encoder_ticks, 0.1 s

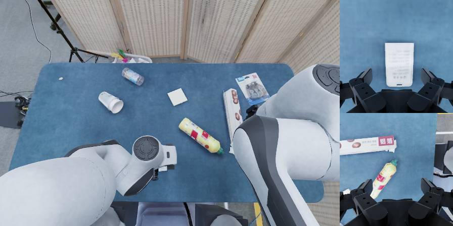R joints 1 -41 0 -154 0 112 44, 322 -244 302, -2 0 -100, -100 -3 2, 85. L joints -31 0 -6 -170 -1 169 1, 255 58 39, -1 1 -100, -99 -14 1, 85. Camera 169 -13 856, 37 3 -93, 7 -100 0
2059,1577,2047,293,2052,3321,2548,85,1692,2043,1978,118,2039,3967,2055,85

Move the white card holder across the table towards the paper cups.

2059,1577,2047,293,2052,3321,2548,85,1687,2042,1978,110,2041,3976,2041,85
